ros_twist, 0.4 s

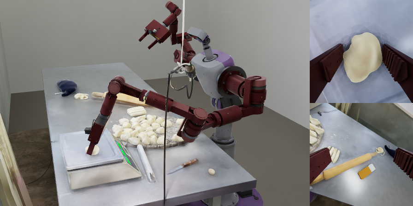R 261 -469 414, 77 3 -63, 32 -88 35, 92. L 774 329 132, 34 -16 -93, -42 -91 0, 54. Camera 978 1677 827, -32 -88 -34, -94 34 0

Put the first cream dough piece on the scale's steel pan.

right_twist: {linear: {x: 0.000, y: 0.000, z: 0.000}, angular: {x: 0.00, y: 0.00, z: 0.00}}
right_gripper: {position: 0.092}
left_twist: {linear: {x: 0.000, y: 0.000, z: -0.004}, angular: {x: 0.00, y: 0.01, z: -0.01}}
left_gripper: {position: 0.065}
